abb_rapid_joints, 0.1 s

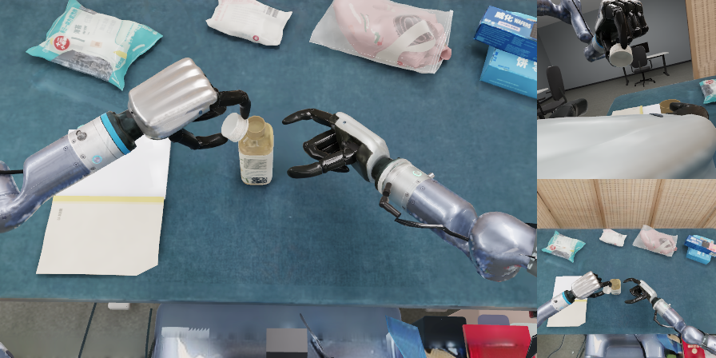R joints 29 -90 37 -106 -40 26 9, 372 -2 203, -8 99 8, 96 10 -25, 94, tips -14 75 137, -23 152 140, -30 75 97, -42 82 78, -56 78 66. L joints -47 -70 -3 -88 105 75 -5, 369 81 262, -4 -71 -70, 46 -63 62, 37, tips 4 91 121, 21 124 141, 26 80 93, 40 85 77, 55 82 65. Camera 22 16 845, 42 2 -91, 4 -100 0
T_ROB_R: MoveAbsJ [28.6,-90.4,36.6,-106.4,-39.6,26.2,9.4], vmax, fine, tool0;
T_ROB_R: g_MoveTo 93.6;
T_ROB_R: Set_thumb [-13.7,74.8,137.2];
T_ROB_R: Set_index [-23.4,152.0,140.3];
T_ROB_R: Set_middle [-29.7,75.1,97.4];
T_ROB_R: Set_ring [-41.8,81.9,77.7];
T_ROB_R: Set_little [-56.4,78.0,66.2];
T_ROB_L: MoveAbsJ [-47.2,-70.4,-2.6,-88.3,104.9,74.9,-5.5], vmax, fine, tool0;
T_ROB_L: g_MoveTo 36.9;
T_ROB_L: Set_thumb [4.1,90.7,120.8];
T_ROB_L: Set_index [21.2,124.3,140.7];
T_ROB_L: Set_middle [26.5,79.7,92.7];
T_ROB_L: Set_ring [40.2,85.1,76.5];
T_ROB_L: Set_little [55.0,81.8,64.6];

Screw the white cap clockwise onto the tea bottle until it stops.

T_ROB_R: MoveAbsJ [32.4,-89.6,33.7,-103.2,-39.4,30.7,4.7], vmax, fine, tool0;
T_ROB_R: g_MoveTo 102.9;
T_ROB_R: Set_thumb [-13.8,73.7,137.8];
T_ROB_R: Set_index [-23.3,153.2,140.0];
T_ROB_L: MoveAbsJ [-53.5,-65.3,-1.9,-88.7,105.5,68.7,-5.9], vmax, fine, tool0;
T_ROB_L: g_MoveTo 0.0;
T_ROB_L: Set_thumb [4.2,90.7,120.9];
